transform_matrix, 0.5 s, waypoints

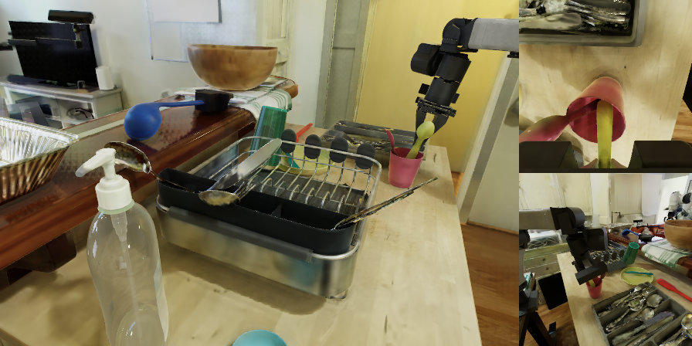R 332 -180 127, 19 12 -97, -98 5 -19, 13. Camera 382 619 380, 37 -82 -44, -91 -42 2
matrix: -0.026 -0.981 0.192 0.332 -0.991 0.050 0.123 -0.180 -0.130 -0.187 -0.974 0.127; gripper: 0.013

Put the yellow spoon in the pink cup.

matrix: -0.033 -0.982 0.187 0.334 -0.989 0.059 0.133 -0.185 -0.142 -0.180 -0.973 0.119; gripper: 0.000
